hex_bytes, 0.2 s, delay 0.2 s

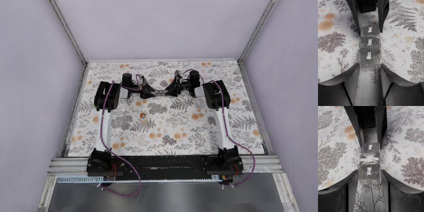R 44 936 660, -100 6 -4, -3 20 98, 41. L -41 949 658, 99 10 3, 3 0 -100, 38. Camera 966, -1 86 51, 100 1 0

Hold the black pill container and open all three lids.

80A7FB8037F28038006148048027FF800800800C4F
